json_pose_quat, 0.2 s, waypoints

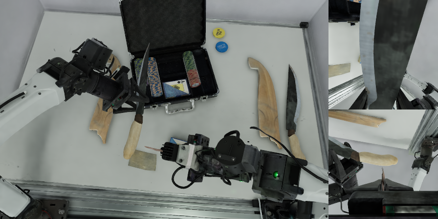R 132 0 258, 27 87 -41, -96 19 -21, 4. L 284 77 198, -9 -75 -66, 26 -65 71, 42. Camera -5 7 851, 38 0 -92, 1 -100 0
{"right": {"position": [0.132, 0.000, 0.258], "rotation": [0.472, -0.575, 0.611, 0.270], "gripper": 0.004}, "left": {"position": [0.284, 0.077, 0.198], "rotation": [0.404, 0.904, 0.101, -0.098], "gripper": 0.042}}

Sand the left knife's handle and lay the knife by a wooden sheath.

{"right": {"position": [0.134, 0.001, 0.274], "rotation": [0.479, -0.735, 0.466, 0.113], "gripper": 0.000}, "left": {"position": [0.275, 0.075, 0.208], "rotation": [0.315, 0.942, 0.097, -0.066], "gripper": 0.027}}
